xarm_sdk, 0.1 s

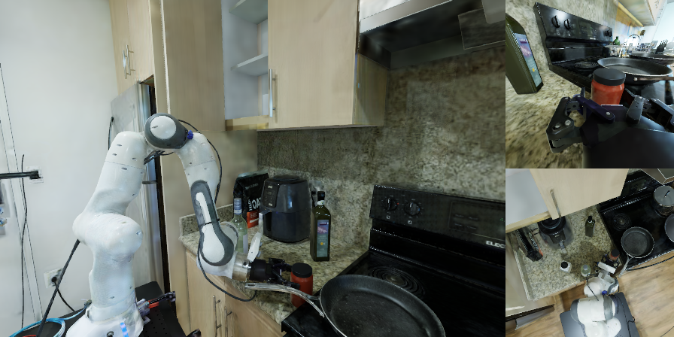R 493 -297 82, 70 -70 -14, -71 -71 0, 88. Camera -39 -740 550, 61 78 -14, 79 -62 -2
arm.set_servo_cartesian([492.7, -297.3, 81.7, -179.2, -81.8, -45.6])
arm.set_gripper_position(850)

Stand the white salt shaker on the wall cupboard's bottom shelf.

arm.set_servo_cartesian([491.2, -297.2, 81.6, -180.7, -81.4, -44.3])
arm.set_gripper_position(849)
